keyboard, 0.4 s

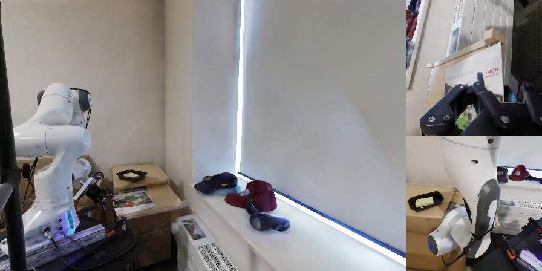R -503 542 1066, 85 48 -21, -52 78 -34, 40. Camera 531, 0 13 99, 100 -1 0

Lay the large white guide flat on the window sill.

> d17 f14 s5
